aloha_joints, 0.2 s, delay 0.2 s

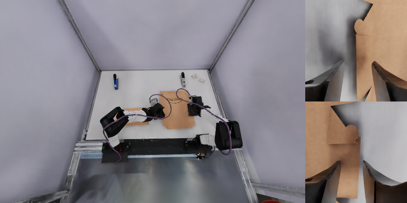R joints 4 74 32 -20 8 -1, 253 -305 21, 46 -8 -89, 4 -99 11, 36. L joints -57 102 52 0 -11 -62, 242 -47 28, 51 -42 -75, 4 -86 50, 43. Camera -140 39 951, 49 -1 -87, -3 -100 0
[-0.992, 1.788, 0.916, -0.002, -0.196, -1.090, 0.47, 0.072, 1.296, 0.565, -0.357, 0.135, -0.016, 0.39]

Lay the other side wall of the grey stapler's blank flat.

[-1.033, 1.942, 1.378, -0.646, -0.340, -1.024, 0.48, 0.071, 1.300, 0.558, -0.374, 0.151, -0.015, 0.40]
